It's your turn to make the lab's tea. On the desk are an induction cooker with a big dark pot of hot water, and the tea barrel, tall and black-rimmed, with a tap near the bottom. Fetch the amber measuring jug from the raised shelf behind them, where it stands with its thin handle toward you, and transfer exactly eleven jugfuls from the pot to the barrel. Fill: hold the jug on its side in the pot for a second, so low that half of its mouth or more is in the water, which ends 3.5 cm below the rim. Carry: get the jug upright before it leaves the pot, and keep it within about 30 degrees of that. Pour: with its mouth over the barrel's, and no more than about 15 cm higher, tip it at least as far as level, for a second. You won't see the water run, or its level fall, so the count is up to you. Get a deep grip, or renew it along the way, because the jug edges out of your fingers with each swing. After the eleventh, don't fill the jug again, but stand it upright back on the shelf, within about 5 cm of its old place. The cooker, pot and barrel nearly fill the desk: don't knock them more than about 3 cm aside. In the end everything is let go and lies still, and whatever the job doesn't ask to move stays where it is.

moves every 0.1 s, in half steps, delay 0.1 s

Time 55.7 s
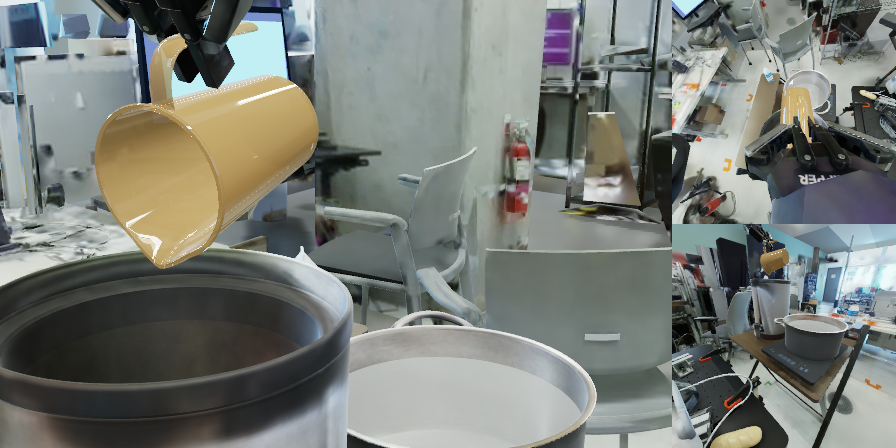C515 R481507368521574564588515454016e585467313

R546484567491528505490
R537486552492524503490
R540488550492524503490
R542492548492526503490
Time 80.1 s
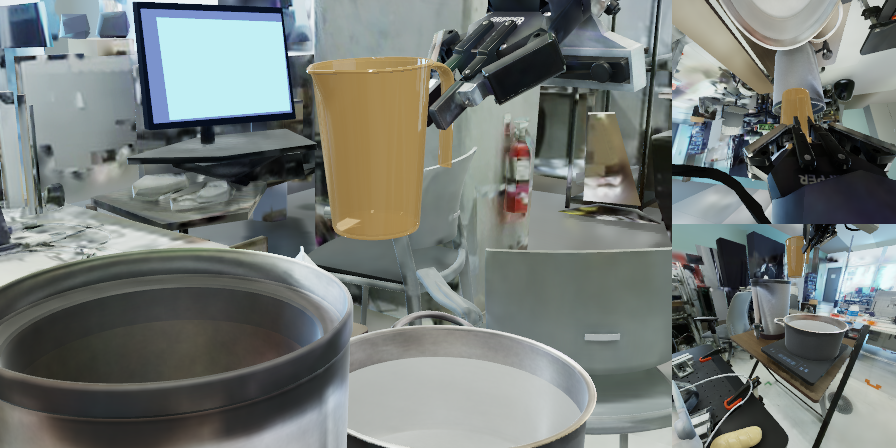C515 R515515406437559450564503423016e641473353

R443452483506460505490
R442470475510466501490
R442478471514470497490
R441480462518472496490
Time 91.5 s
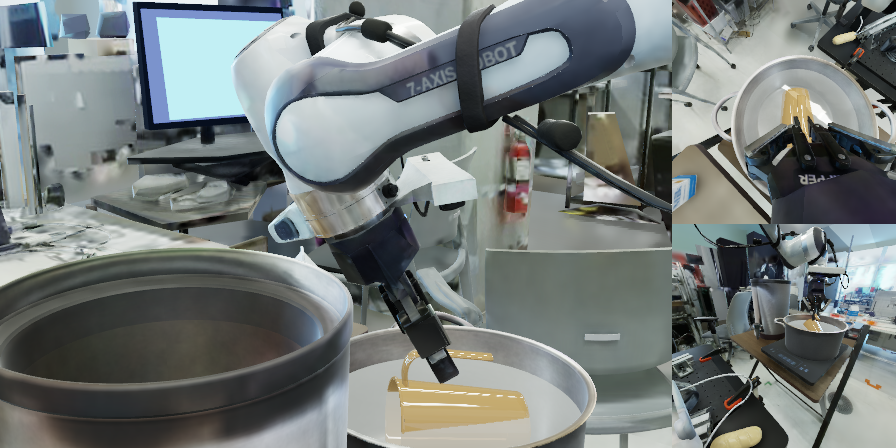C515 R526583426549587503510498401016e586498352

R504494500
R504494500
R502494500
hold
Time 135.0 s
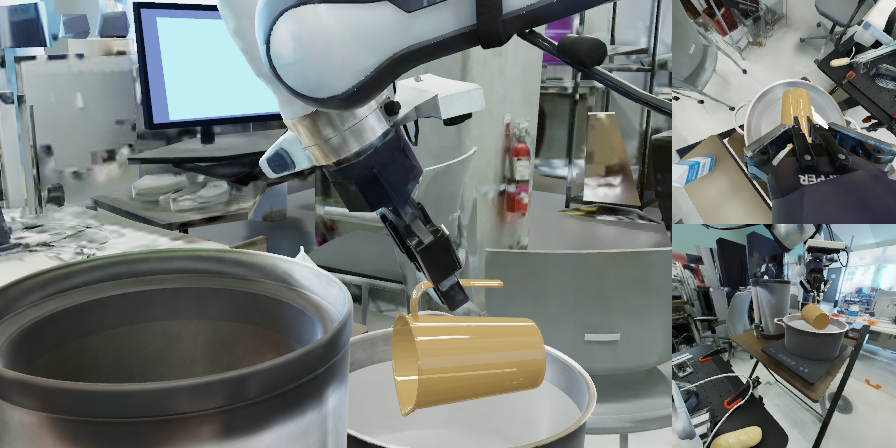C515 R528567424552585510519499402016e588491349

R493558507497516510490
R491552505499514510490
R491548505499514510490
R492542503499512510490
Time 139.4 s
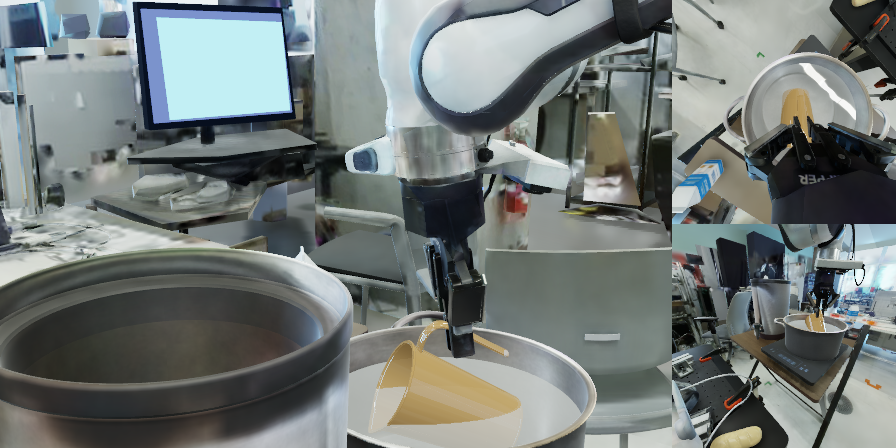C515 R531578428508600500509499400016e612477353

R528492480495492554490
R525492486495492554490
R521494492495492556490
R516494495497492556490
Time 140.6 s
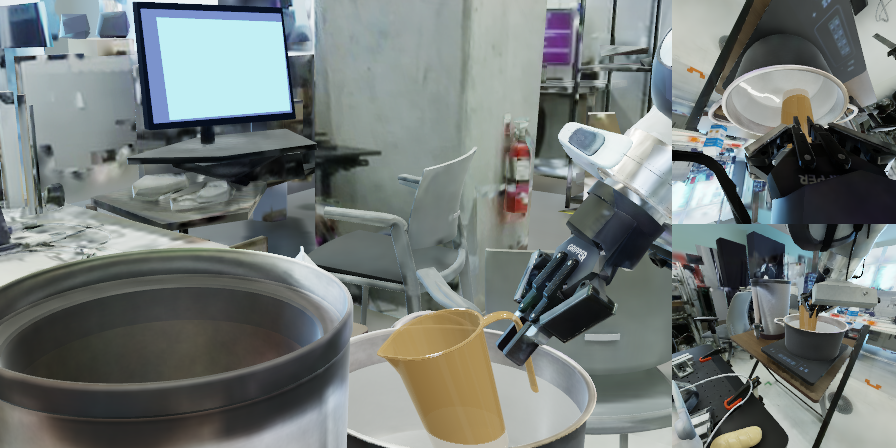C515 R538572418435575490513497401016e653472349

R442328493500476544490
R440324492499462538490
R457364506499468530490
R456362518498464526490
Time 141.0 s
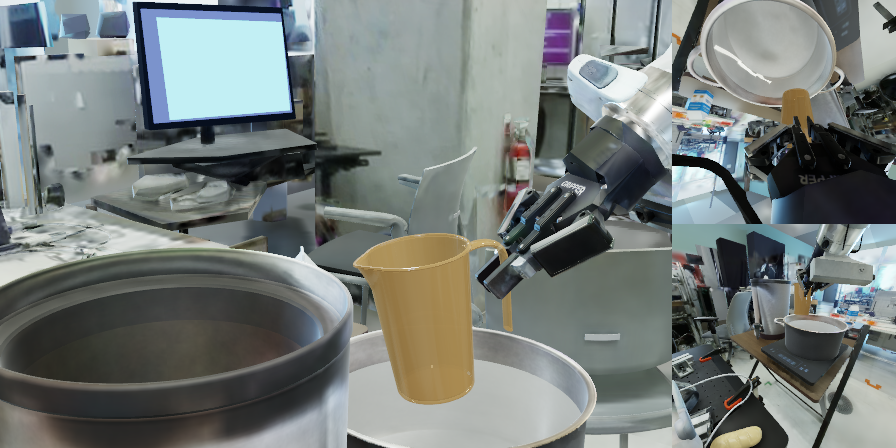C515 R531553412428566480525498403016e659473348

R456358518498456526490
R444338515498448524490
R452368524500460522490
R450368521502458518490
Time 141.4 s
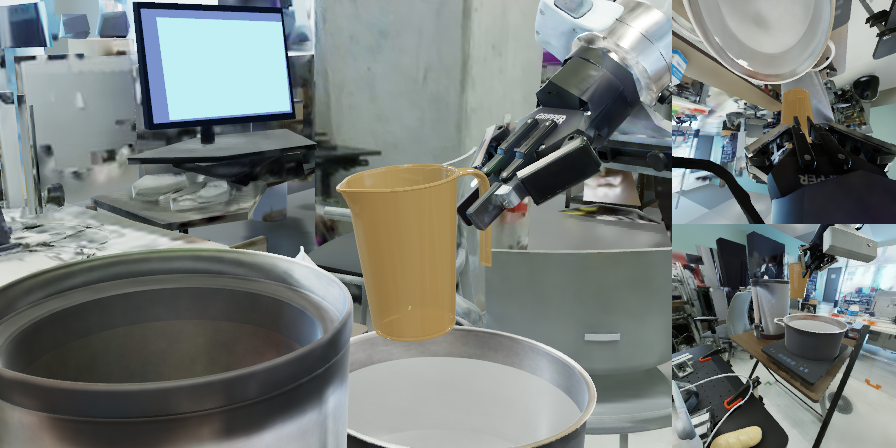C515 R524536409430562464544497410016e656475351

R450368516503454516490
R447354513505448516490
R437374508506448517490
R433400504506452517490
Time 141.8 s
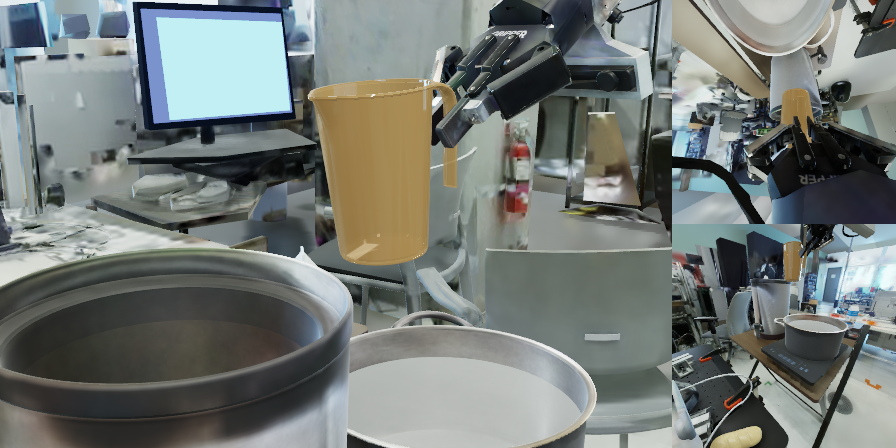C515 R516518404439562450563499423016e645477356

R439432504506458517490
R442454497509464513490
R442464493511468509490
R443468485516470505490
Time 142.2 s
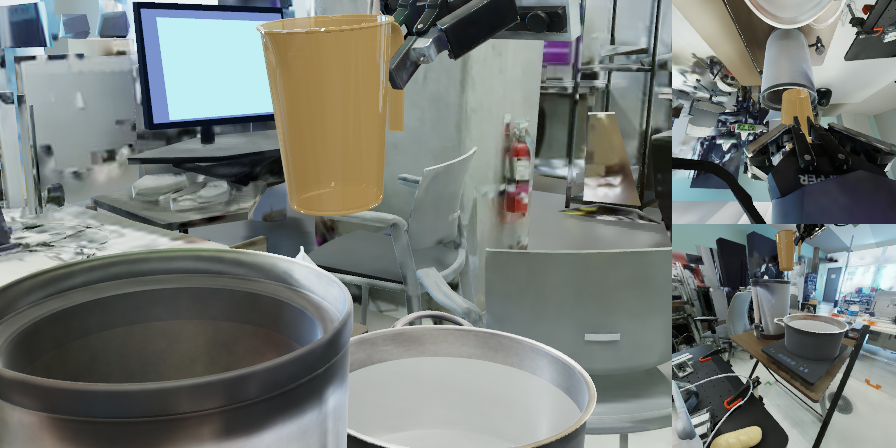C515 R506511397449564442577503436016e632480360

R458474498513478507490
R457484492516480505490
R459496488518482504490
R454506480522482500490
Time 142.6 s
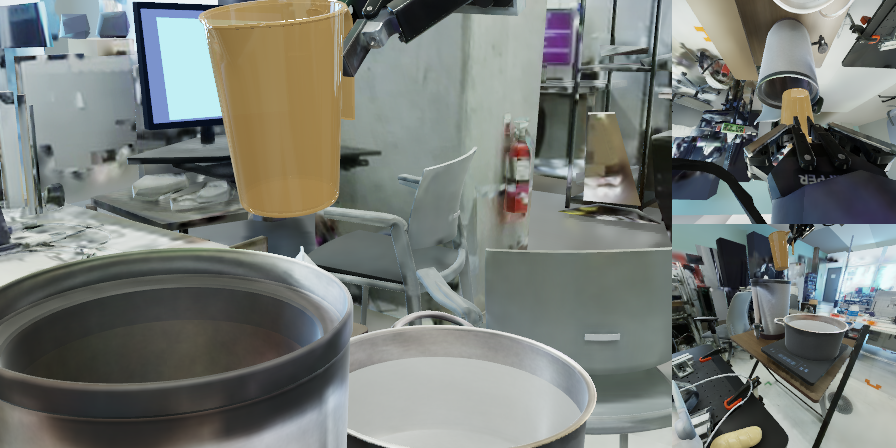C515 R497509390456569442583506444016e622481359

R467504491520486502490
R465508489526490498490
R463514489532492499490
R461520486534492497490
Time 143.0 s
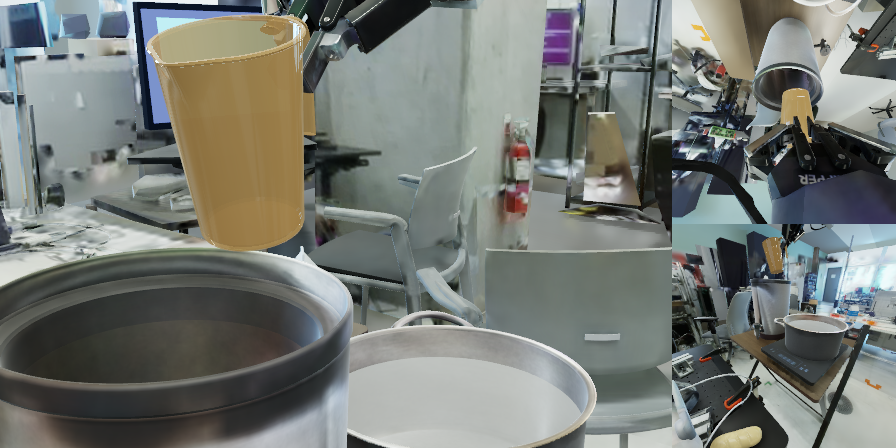C515 R490511382462575447586509450016e617479356

R469510485541496492490
R477496492549500486490
R486484499554506483490
R490474501556510481490
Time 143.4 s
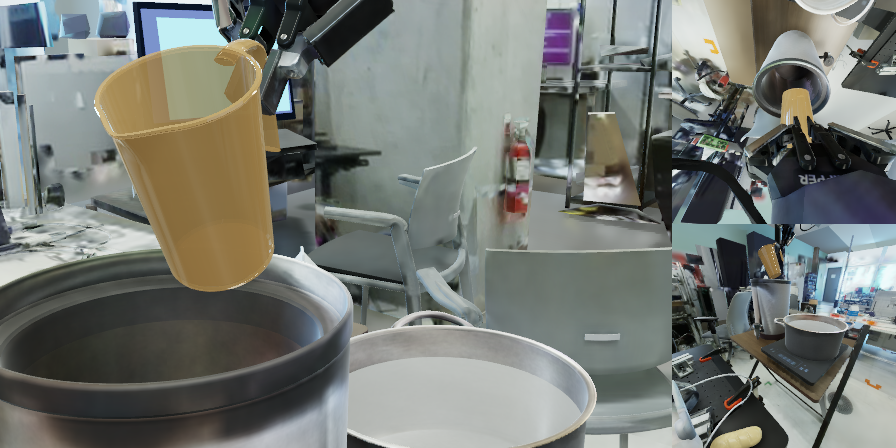C515 R485513376469587462589512455016e613473350

R492472503556512479490
R491472505556512479490
R491474507556512479490
R491474505554512479490
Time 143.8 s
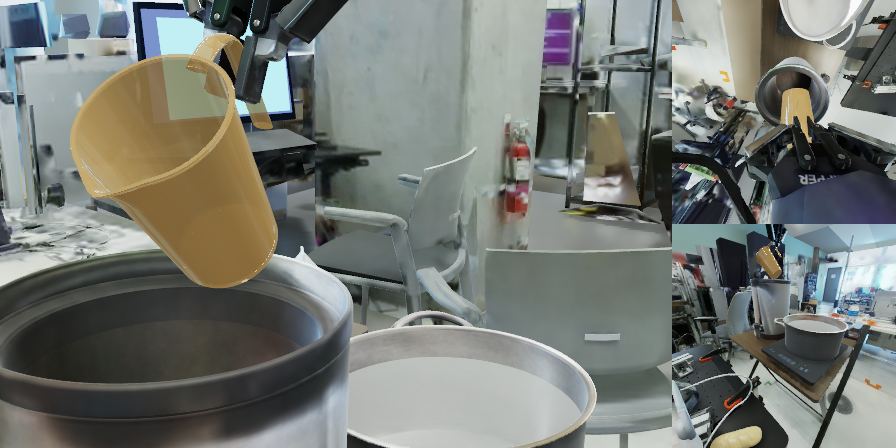C515 R483511371479597489588514455016e608466339

R493474505552512479490
R495474506550512477490
R497474506550512477490
R497472506548510478490
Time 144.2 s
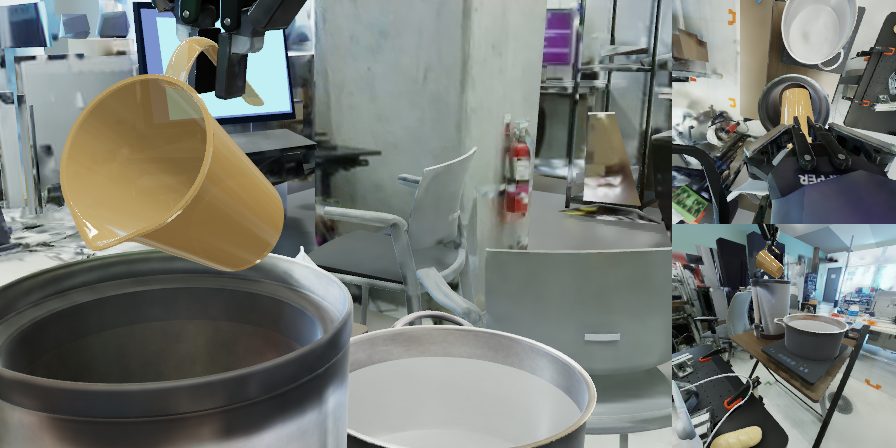C515 R482511368492598517588515456016e603463330

R497472510534508485490
R497470512532510485490
R497472516534512483490
R495476516527510486490
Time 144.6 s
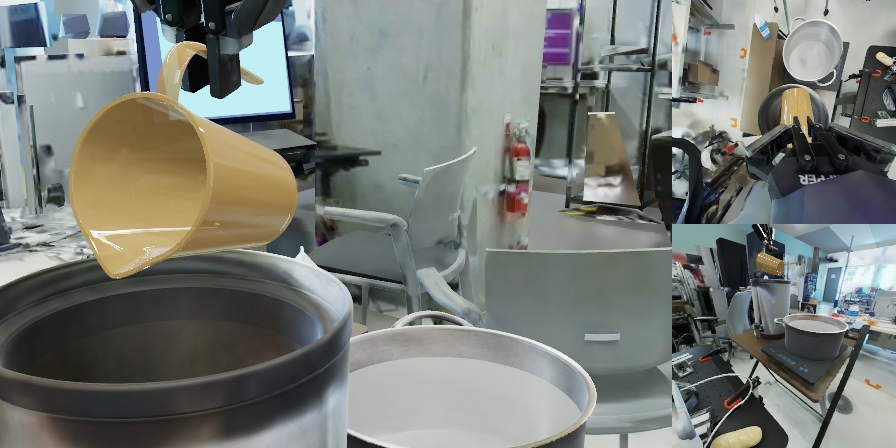C515 R482509367502593538588516456016e598462324

R491480507530510485490
R489484507534510481490
R489488509538512479490
R486494505540512478490
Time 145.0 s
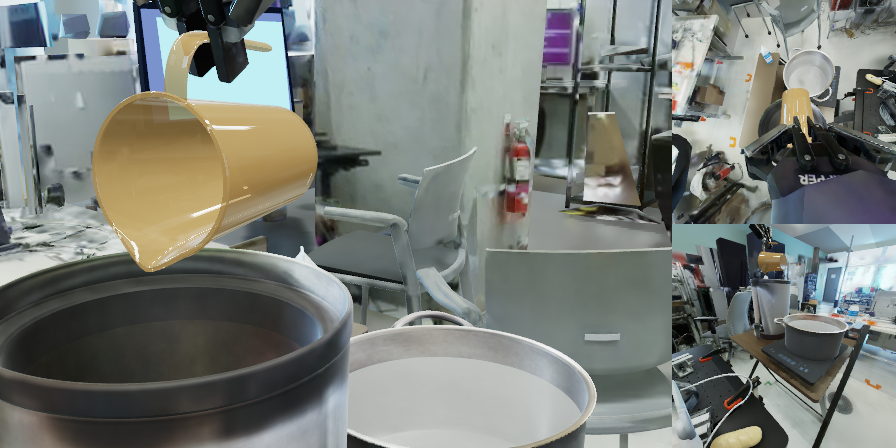C515 R483506366512582556589516457016e593464319

R483500506528510484490
R485502509513508491490
R487500515502508498490
R492496519498508500490
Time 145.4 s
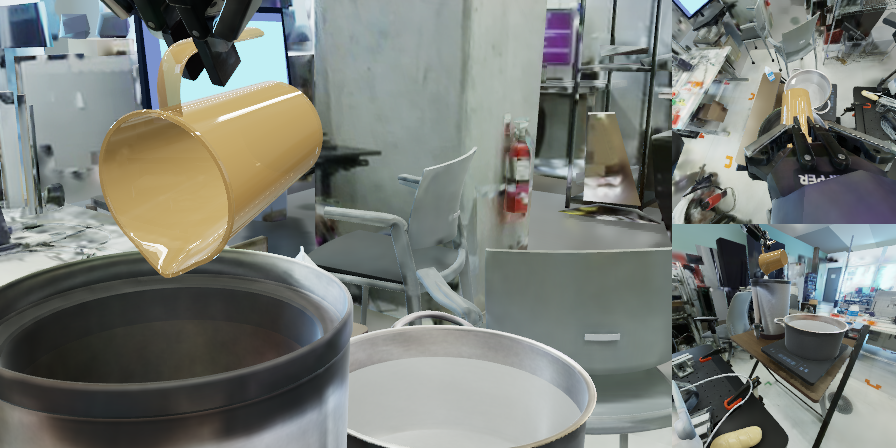C515 R482507365518573566589516457016e588466317

R492496517496506500490
R491498511496506500490
R487498509
R487492507
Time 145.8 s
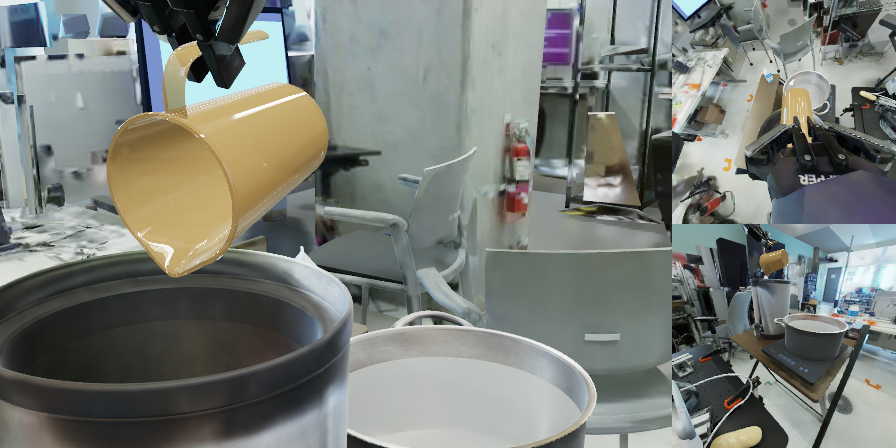C515 R482508366520573565588515455016e586467317

R491486507
R495484506
R500486504
R502490502
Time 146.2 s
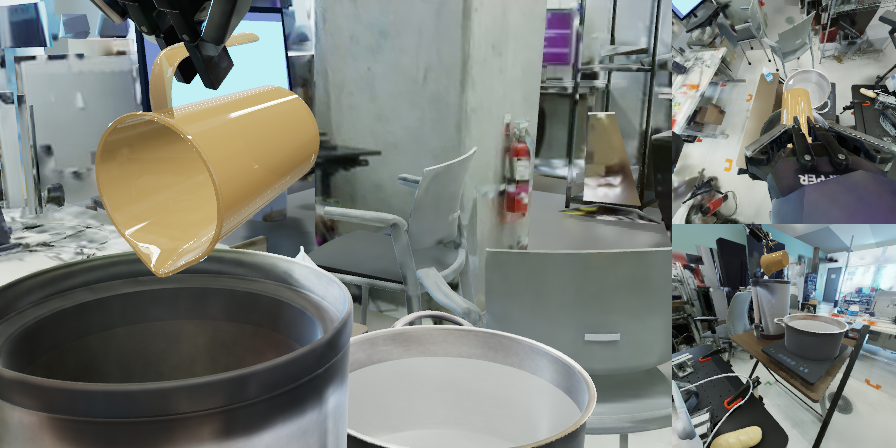C515 R481507367520574564587516454016e584469317

hold
hold
hold
hold
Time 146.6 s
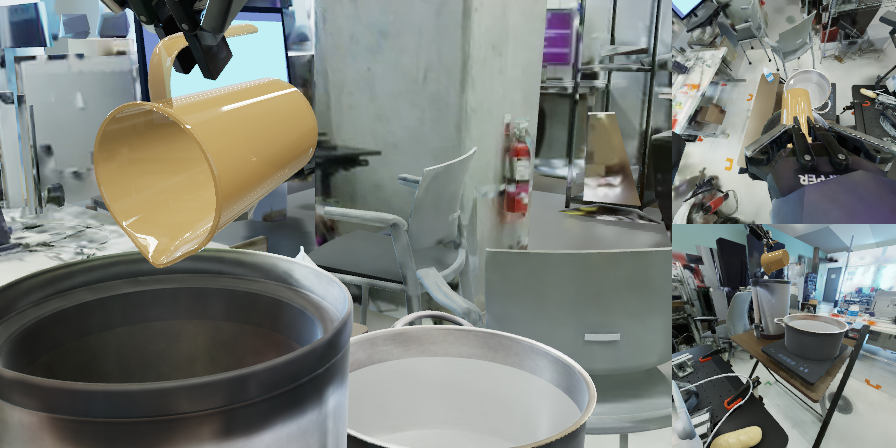C515 R480506367520574564587516454016e584469317

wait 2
R520496522498508500490
R538488546496518502490
R552482567494526503490
R541484554493522505490
